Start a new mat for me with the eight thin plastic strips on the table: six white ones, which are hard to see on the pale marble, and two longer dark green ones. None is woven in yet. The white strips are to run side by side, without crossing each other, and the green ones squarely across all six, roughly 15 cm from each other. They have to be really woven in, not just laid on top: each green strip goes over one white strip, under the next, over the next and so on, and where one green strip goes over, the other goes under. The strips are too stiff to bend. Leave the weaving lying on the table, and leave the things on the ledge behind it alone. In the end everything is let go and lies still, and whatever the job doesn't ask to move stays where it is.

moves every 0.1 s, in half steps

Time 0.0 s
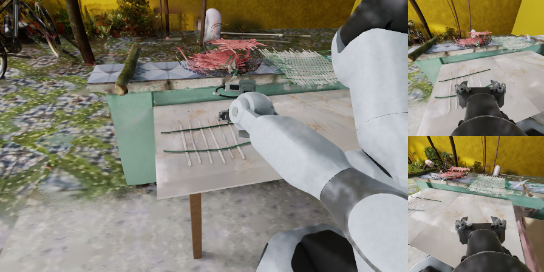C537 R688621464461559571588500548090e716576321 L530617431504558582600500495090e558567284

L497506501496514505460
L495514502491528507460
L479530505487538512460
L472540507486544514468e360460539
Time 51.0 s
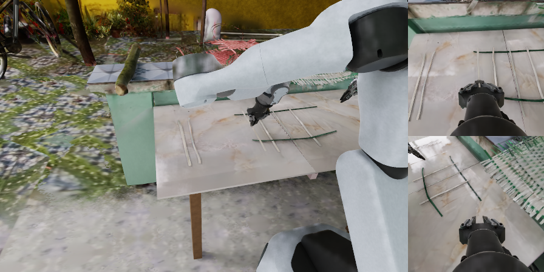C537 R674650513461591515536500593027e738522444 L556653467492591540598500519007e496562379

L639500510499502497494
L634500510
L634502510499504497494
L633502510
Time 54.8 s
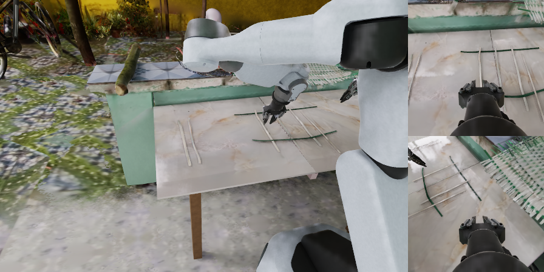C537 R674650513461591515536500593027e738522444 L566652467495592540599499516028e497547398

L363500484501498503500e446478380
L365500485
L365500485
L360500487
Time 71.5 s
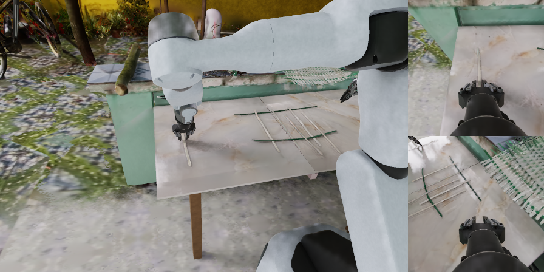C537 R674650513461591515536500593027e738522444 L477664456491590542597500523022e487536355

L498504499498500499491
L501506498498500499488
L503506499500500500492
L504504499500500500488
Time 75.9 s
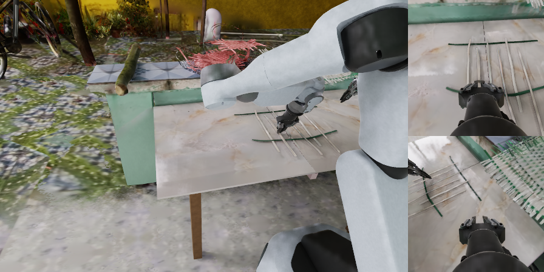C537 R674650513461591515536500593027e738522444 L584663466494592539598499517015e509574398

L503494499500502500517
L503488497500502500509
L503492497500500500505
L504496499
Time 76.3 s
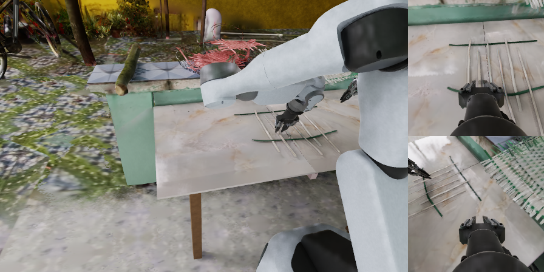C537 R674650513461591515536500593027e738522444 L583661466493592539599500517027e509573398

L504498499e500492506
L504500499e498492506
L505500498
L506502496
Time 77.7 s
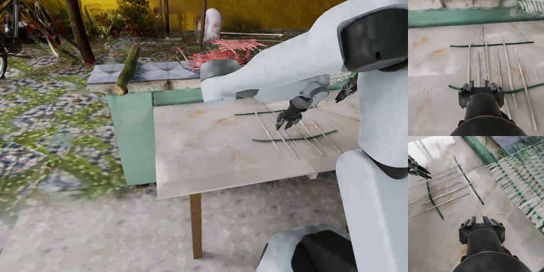C537 R665650513460591511528500596027e733522449 L586656463493592539598500518048e510572401

R387504500500480500500 L567470456503502497540e525508530
R377506500500480500500e441530547 L579494446504502499532e543522539
R370506500500478500500e437538545 L574510444502504501520
R370506500500476500500 L560512452500502500510
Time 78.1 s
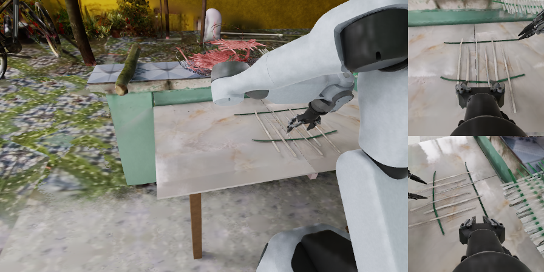C537 R639651513459591505512500599027e719527459 L600654454494591541598499517088e517575407

R372504502502476501500 L538510467
R375506504502478501500 L524504481
R380514503500480500500e411540534 L507500492e510472536
R382518504500480500500e407548528 Le504470529
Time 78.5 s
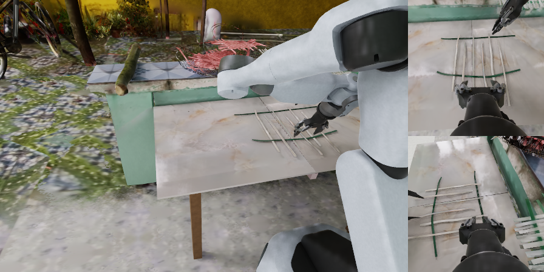C537 R613653513459591498495500600027e701532467 L605655451494591541598499517089e521573414

R403526503500482500500
R424528504500484500500
R455524507500490500500 Le504472525
R472518507500494500500 Le505464532
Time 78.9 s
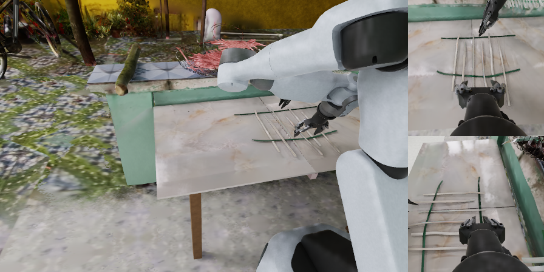C537 R598657514459591494485500599027e686538470 L605655450494591541599499517089e522570417

R491510507 L498498506
R497504501
hold
hold
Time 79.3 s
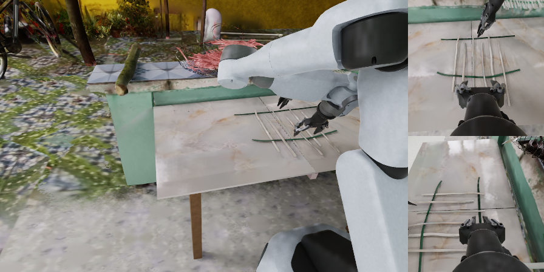C537 R597658514459591493484500599027e684539470 L605655451494591541599499517089e522568418

hold
hold
hold
hold
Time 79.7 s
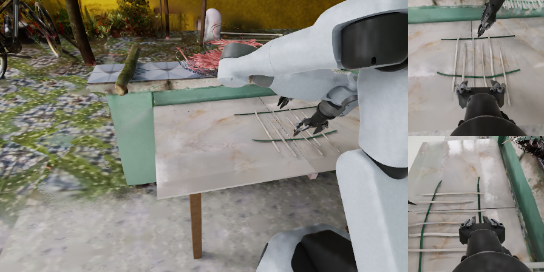C537 R597658514459591493484500599027e684540470 L605655451494591541599499517089e522567419

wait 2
R495512502500494500500 L499508502500502500500
R490522503502490501500 L500518506
R490530503500492500500 L497526509502504501500e505484515
R495530502 L497530509e507480517
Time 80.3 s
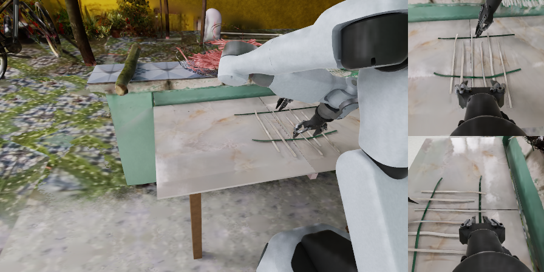C537 R596662514459591491479500598027e681542470 L605659452495591542599498515089e523566420

R498520506 L492528510499504502500
R501510504 L495528509499504502500
R499506502502500501495e505514498 L495522507499504502500
R498506499502500501495e505516498 L497518501e506486513
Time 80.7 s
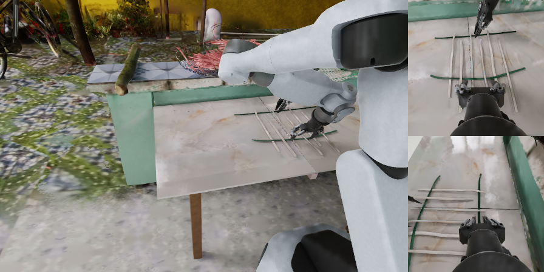C537 R596664515460591492479499598025e680545469 L605664454496591542599499512089e523565421

R497506497500500500488 L498512499500502500500e507482517
R498506495498500499491 L497506503
R500506494498500499488 L497504501
R500506494498500499492
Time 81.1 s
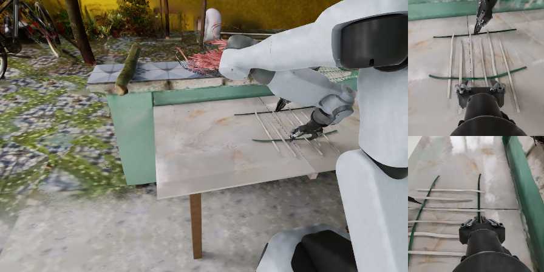C537 R596665516459591492479499598011e680546469 L604665454496591542599499511089e524563423

R500506494498500499487 Le507482515
R500506494498500499490 Le510476519
R500500494498500499491
R502492494498500499491e511506498
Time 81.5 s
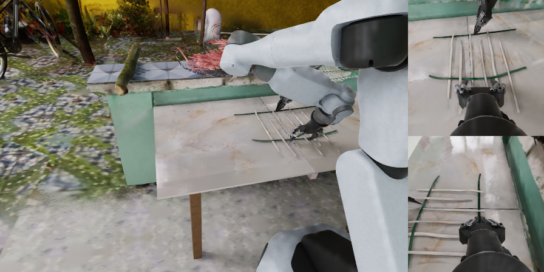C537 R596665515460591492479500598009e680546469 L604665454496591542599499511089e525560426

R500486494e513504498
R496482501 Le510478519
R495486502 Le510478519
R498490506
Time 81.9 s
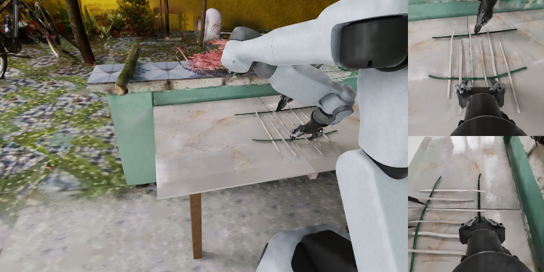C537 R596663514460591491479501598009e682546469 L604665454496591542599499511089e526558427

R498494506
R496494505
R496494505
R498494506
R499496504
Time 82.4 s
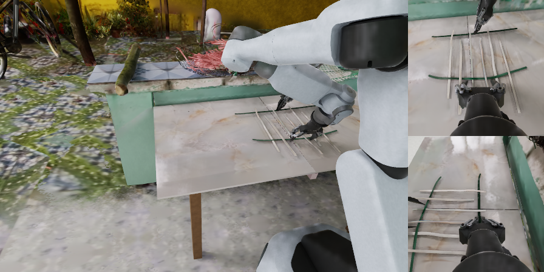C537 R596663514460591491479500598009e682546469 L604665454496591542599499511089e526558427

hold
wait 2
R501500496
R502500488
R503500474
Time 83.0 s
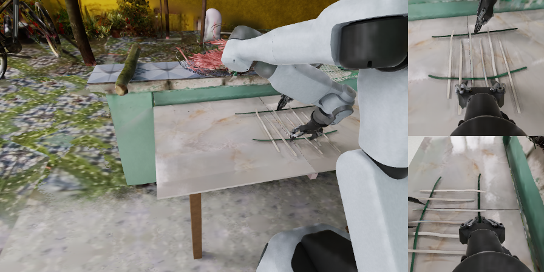C537 R596663513460591492480500598009e683545469 L604665454496591542599499511089e526558427

R505500463
R504500455
R504500455
R503498452e536506494
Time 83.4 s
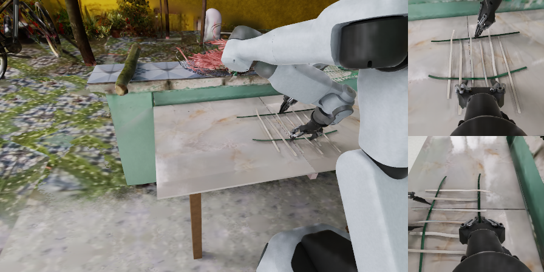C537 R598663506460591492479499598009e689544468 L604665454496591542599499511089e526558427

R504498455499502502491e537508492
R503500452
R502502448497502501491
R502502454
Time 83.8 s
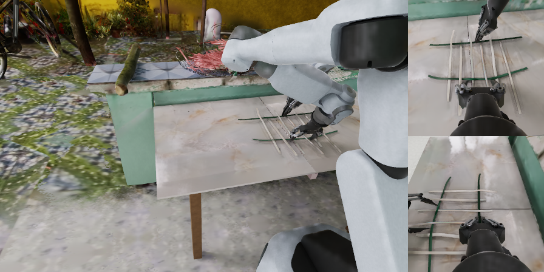C537 R599662499460591493481499598009e695545467 L604665454496591542599499511089e526558427

R503504456497502501491
R502508471
R500510481
R499506491500502500514
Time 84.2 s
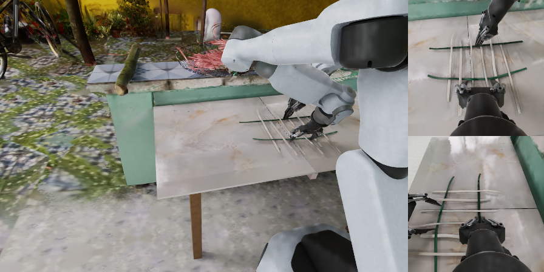C537 R599663495459591494482499598010e697545466 L604665454496591542599499511089e526558427

R500504494500500500513
R500496494498500499517e495488502
R499490496498500499509e496482505
R499490497500500500505
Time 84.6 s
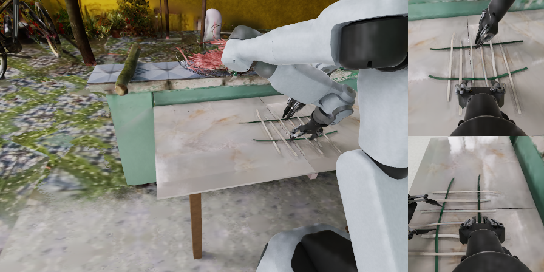C537 R599662494459591494483499599027e697544467 L604665454496591542599499511089e526558427

R498498495
R500502494
R501502496
R501502496
R501502496
R501502496
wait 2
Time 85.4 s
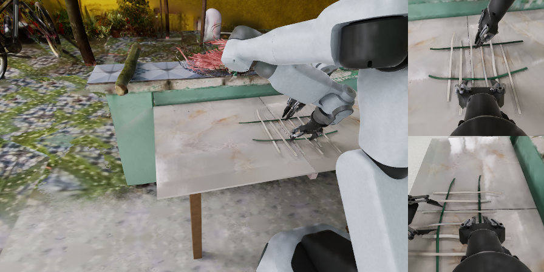C537 R599662494459591493483500599027e698543467 L604665454496591542599499511089e526557427

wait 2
R503486499 L498484499
R506470500 L496468499500502500500
R528444504500502500540 L482432498504508499500
R547426504500506500540 L466406494509512499500
